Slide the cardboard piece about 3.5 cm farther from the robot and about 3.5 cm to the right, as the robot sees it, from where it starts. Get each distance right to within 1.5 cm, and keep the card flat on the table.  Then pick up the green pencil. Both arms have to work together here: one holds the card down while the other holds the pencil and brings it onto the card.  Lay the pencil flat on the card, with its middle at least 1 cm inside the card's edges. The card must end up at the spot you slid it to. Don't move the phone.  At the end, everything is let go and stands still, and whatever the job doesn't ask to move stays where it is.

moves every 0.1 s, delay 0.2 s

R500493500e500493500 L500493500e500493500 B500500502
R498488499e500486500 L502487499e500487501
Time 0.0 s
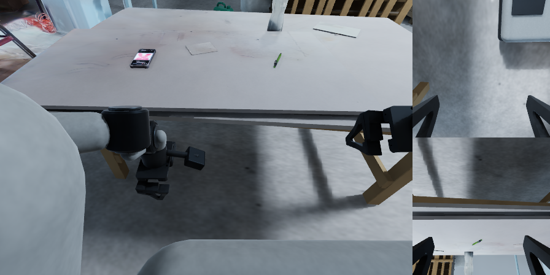C546 R582572316499584554400499499089e623563229 L477617320502600499498500400089e420529268

R496486499e500482501 L501483499e500482501
R494490498497498502500e499482501 L500483498e499482502
R496488499497499501500e498480500 L500483499e498481504
R497489499e498483499 L500488498e497486505
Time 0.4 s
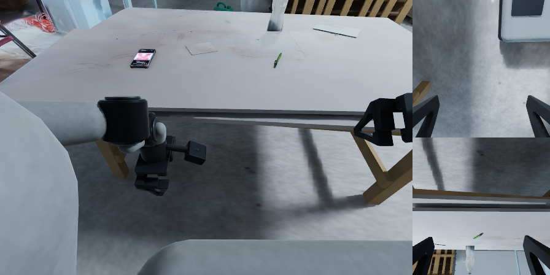C546 R583567316499584555400500499089e623559229 L478612320502600500497500400089e421526267

R497487500e498483500 L501485499e498485504
R497487500e498483500 L502484498e498484504
R497491500e498486498 L501489498e498487505
R497488499e497483497 L501488497e497485505
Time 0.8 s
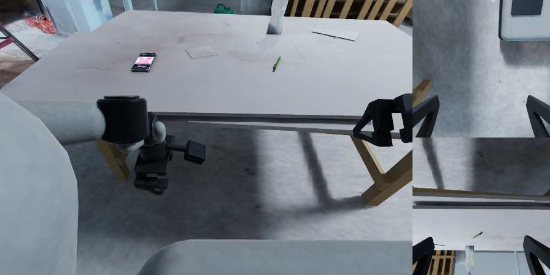C546 R583567316500584554400500499089e623559230 L477611321502600501498501400089e421526267

R497486499e497481497 L501485497e497484505
R497489500e498485498 L502488497e497487505
R498486500e498484499 L502486498e498485504
R498483500e498483499 L502485497e499483504
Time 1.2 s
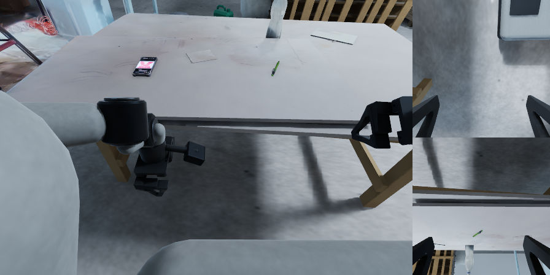C546 R582569315499584554400500499089e623561229 L477613320502600500498500400089e420527267

R497482500e498480499 L501482498e498480504
R496489499e498484499 L501487497e498485505
R497487500e498484499 L502486497e498485504
R498484500e498483499 L502485498e498484504
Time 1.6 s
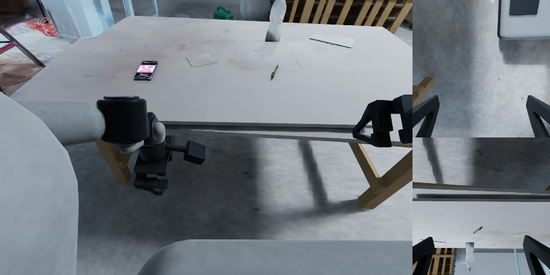C546 R582568315499584554400500499089e623560230 L477613320502600500498500400089e421527267

R497482500e498479498 L502482499e498481505
R496489499e498483498 L501487497e497486505
R497488499e498484498 L501486497e498485504
R497487499e498484498 L501485498e498483504
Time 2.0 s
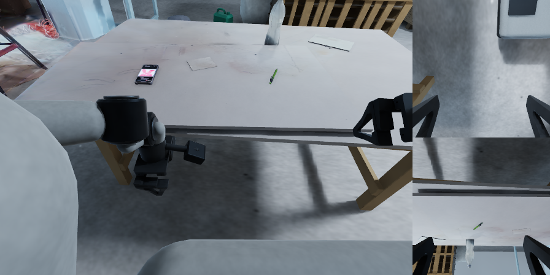C546 R583567316499584555400500499089e623560230 L477613320502600500498500400089e421527267

R497491499e498486498 L501489498e498487505
R497487500e498482498 L502488497e497486505
R497485499e498481498 L502485497e497484505
R497488500e498485498 L502488497e498486505
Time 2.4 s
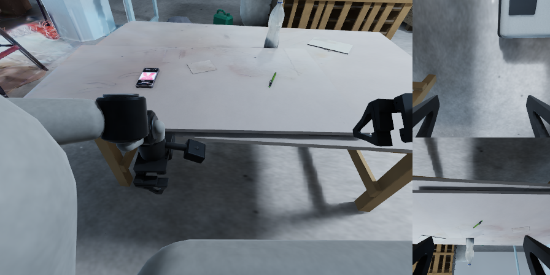C546 R583567316499584555400500499089e623560230 L477612320502600500498500400089e421526267

R498493500e498491499 L501492499e498491504
R498498500e498497499 L501498498e498497504
R498500500e498499499 L501501497e498499503
R498500500e498500499 L501501498e498500504
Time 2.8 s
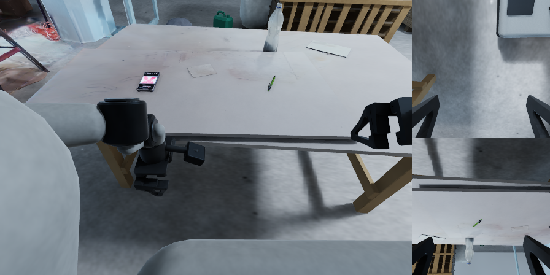C546 R582569316499584554400500499089e623561230 L477613320502600500498500400089e420527267

R498500500 L502501498
L501501498
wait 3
Re500500500
R500499502500501502500e500500500
R502498504500502504500e500500501
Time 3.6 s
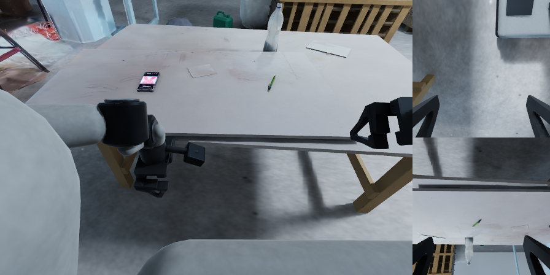C546 R582569315499584554400500498089e623561230 L477614320502600499498500400089e420527267

R504496507500504506500e501501502
R506494509499505507500e501501503
R508491512500506509500e501502505
R509491513499506512500e501503505
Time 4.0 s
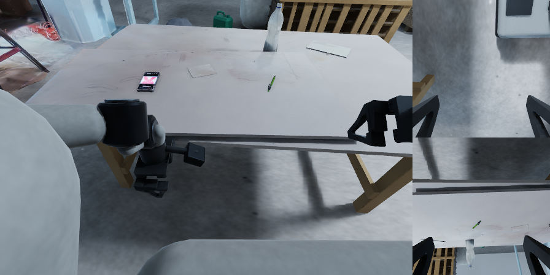C546 R582569317495585552400493502089e623561230 L477614320502600499498499400089e420527267

R509490515499507514500e501503506
R511488517499508515500e501503507
R510488518499508516500e502504508
R511487520499509517500e501504509
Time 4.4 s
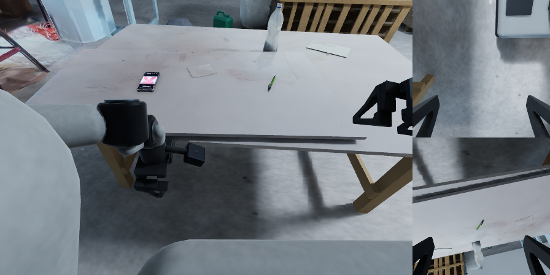C546 R585568322486585551403478510089e624562232 L477614320502600499498499400089e420527267

R512487522499510518500e501505510
R512487523498510520500e501505512
R512487524498509521500e501505513
R512487526498509521500e501504515
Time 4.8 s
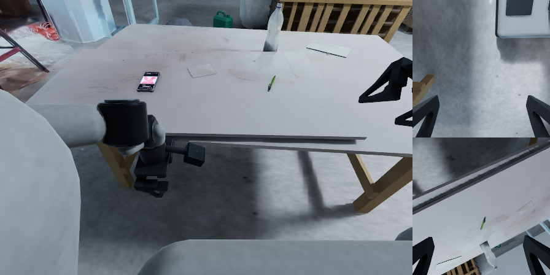C546 R590565332471581551415454525089e625565237 L477614320502600499498499400089e420527267

R510488528497509522500e501504517
R509489529496508523500e500504518
R507490530496508523500e500504519
R505491530495507522500e499503520
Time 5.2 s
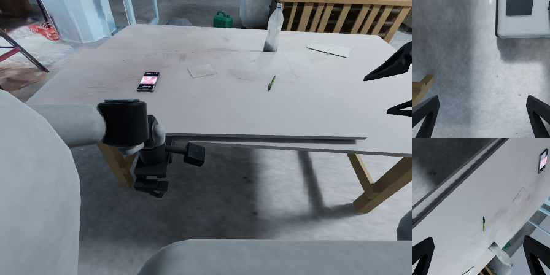C546 R593564341456574550433435537089e625567242 L477614320502600499498499400089e420527267

R501493531494506522500e499502522
R497495532493506522500e498501523
R492496532492505521500e497500523
R488499532491504520500e496498525
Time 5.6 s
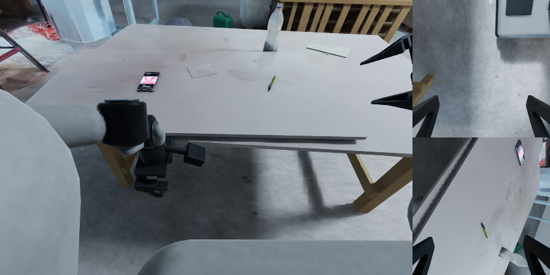C546 R593565355437561548464422551089e624568252 L477614320502600499498499400089e420527267

R483500532490503519500e495497525
R478502530489502518500e494495526
R473504528489502516500e494493526
R468506526488501514500e493492526
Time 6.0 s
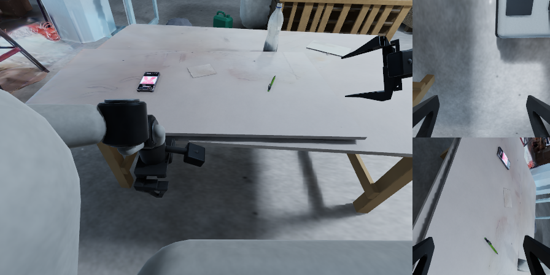C546 R588568365426552543484425564089e623568260 L477614320502600499498499400089e420527267

R463509523487499511500e492490526
R461510520487499509500e491488526
R459510516487499507500e491486525
R458513512486498504500e490485524
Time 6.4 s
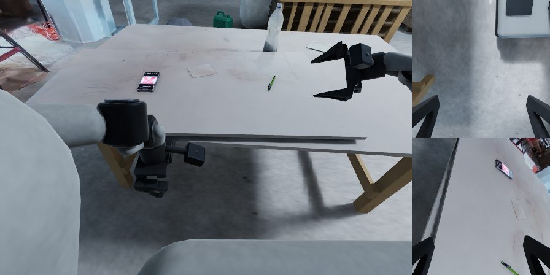C546 R574575375418546533496437578089e620565270 L477614320502600499498499400089e420527267

R458516508486498502500e489484523
R459517504487498500500e489483521
R462519499487498498500e489481519
R466520496487498496500e489481518
